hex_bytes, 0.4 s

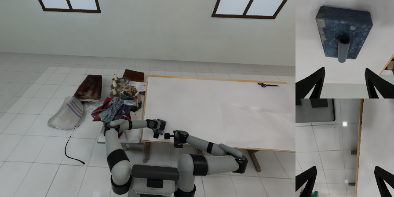R 249 1004 384, 2 100 -1, 10 0 99, 89. L 114 1020 546, 15 86 48, -97 3 25, 62. Camera 1250, 1 76 65, 100 -1 0

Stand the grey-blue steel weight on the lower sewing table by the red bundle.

8008008008008008000257CD7B182A8387DC896547
